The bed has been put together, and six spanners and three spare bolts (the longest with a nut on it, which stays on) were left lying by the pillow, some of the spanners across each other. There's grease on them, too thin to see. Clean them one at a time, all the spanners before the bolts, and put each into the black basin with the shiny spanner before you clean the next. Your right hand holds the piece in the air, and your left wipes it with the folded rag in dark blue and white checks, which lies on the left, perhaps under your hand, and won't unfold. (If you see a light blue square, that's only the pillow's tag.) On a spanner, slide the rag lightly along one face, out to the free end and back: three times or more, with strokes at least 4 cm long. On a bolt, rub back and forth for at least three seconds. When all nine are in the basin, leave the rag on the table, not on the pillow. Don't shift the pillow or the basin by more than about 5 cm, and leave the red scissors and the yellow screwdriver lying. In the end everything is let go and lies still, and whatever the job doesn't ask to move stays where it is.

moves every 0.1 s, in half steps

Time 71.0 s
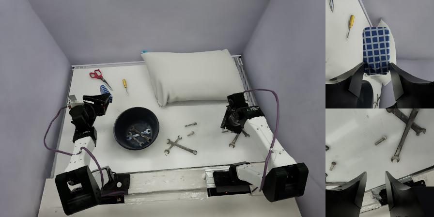C562 R579715337515595529592498462038 L428696371509524597525406521052

R565508499506516500500
R565514499506516500500
R573518499504520499500
R565514501505518497500
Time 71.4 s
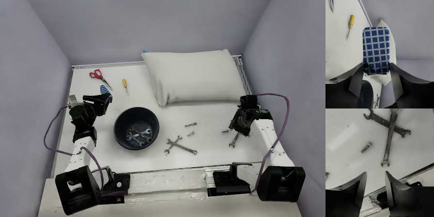C562 R591718336518595527586498449038 L428696371509524597525406521052

R547516504507514498500
R532522504505510497500
R524526503504510499500
R522520504504508499500
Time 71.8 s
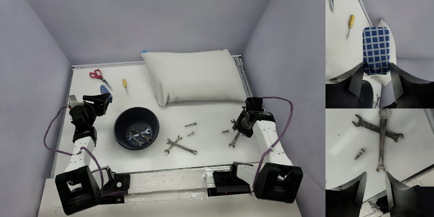C562 R596722336520594527582499443038 L428696371509524597525406521052

R519516506505508497500
R517514505505508497500
R516514503503508497500
R518514501502510499500
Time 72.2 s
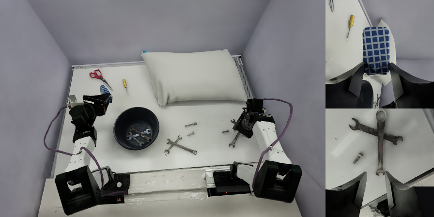C562 R597724337521594527581499442038 L428696371509524597525406521052

R518514501502510499500
R516510501502508499500
R510504501502506499500
R508500502
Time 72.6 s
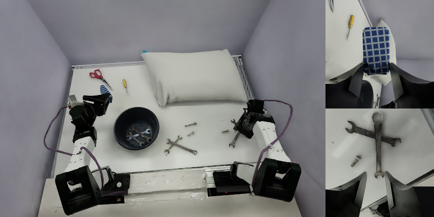C562 R599726337521594527580499440038 L428696371509524597525406521052

R506498500
R506498500
R507498498
R506498500
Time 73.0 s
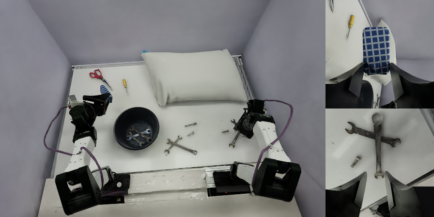C562 R599726337522594527579499439038 L428696371509524597525406521052

R504498499
hold
hold
hold
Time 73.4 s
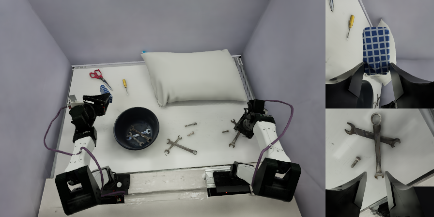C562 R599726337522594527579500438038 L428696371509524597525406521052

R506518502501498498500
R509538505
R511552505501494498500
R510552509501494498500
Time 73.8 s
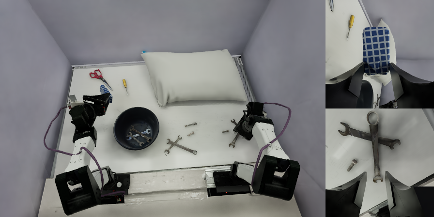C562 R600731336522594526578499438038 L428696371509524597525406521052

R509542513502492499500
R506532516502492499500
R504522514504492499500
R501518511502492499500
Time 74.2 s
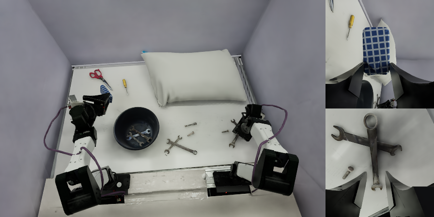C562 R601737337522594527579499438038 L428696371509524597525406521052

R500518508502492501500
R498520506500494500500
R496522505500494500500
R497522503500494500500
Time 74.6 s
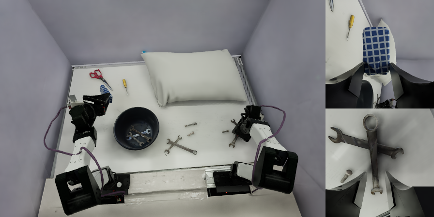C562 R602739337523593527579499439038 L428696371509524597525406521052

R497516503500494500500
R496510505500494500500
R496504505500494500500
R496504505499494502500
R497504503500494500500
R496504505500494500500
R496504505500494500500
R496504505499494502500
R497504503499494502500
R497504503500494500500
R496504505500494500500
R497504503499494502500
R496504505499494502500
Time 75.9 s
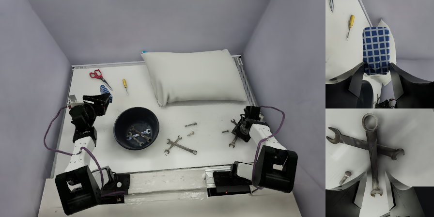C562 R602740337523593528579499439038 L428696371509524597525406521052

R496504505500494500461
R497504503500494500461
R496504505499494502476
R496506501498494501487
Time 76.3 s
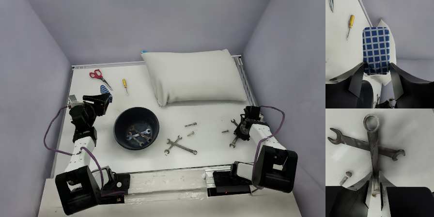C562 R602740338523593528579499439013 L428696371509524597525406521052

R496504501498494501487
R496504501498496501487
R498482501 L526500489500508500490
R498462501 L551500478500516500490
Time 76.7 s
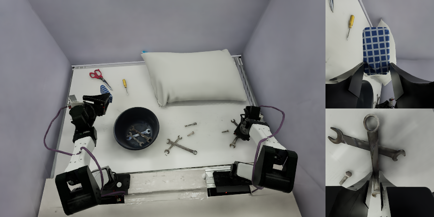C562 R602740337522593528580499440013 L428695371510524597526406521052

R494434500499488502490 L577500465500524500490
R493410504500478500490 L597504454498530499490
R490398505504470499490 L601520449492532498490
R481398501502464501490 L600536447488532498490
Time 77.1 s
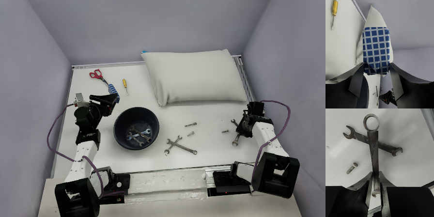C562 R601730339520593531585499447013 L440690367521519596529405512052

R469406493498462501490 L598544446486532498490
R462408488495460503490 L598544444486532498490
R468432488496470501490 L570540456488524498490
R460434486498470501490 L567536458487524500490
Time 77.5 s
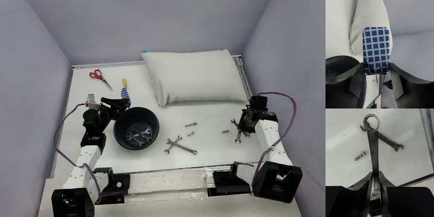C562 R597720339515593533592499461013 L453691361535520592530405509052

R450436485498470501490 L572536455487524500490
R441424488499464502490 L589536447487528500490
R454434494502474501490 L568536456489522501490
R452440492502474501490 L560538460489518501490
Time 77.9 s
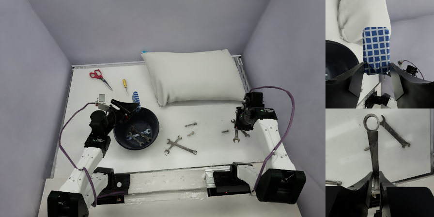C562 R590712339509594534597499476013 L465691356548520585531405504052

R446446486500474500490 L560540462489518503490
R433438488500468500490 L579538453489524503490
R448446491502476501490 L560536460489520503490
R452448492502478501490 L555536464489516503490
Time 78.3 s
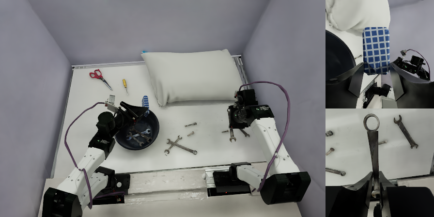C562 R581707338503594535600499491013 L476691351558520579532405501052

R450450487500478500490 L558536465489518503490
R435442489500472500490 L578534457489524503490
R450452493502480501490 L558532465491518503490
R454454492500482500490 L555520469495516503490
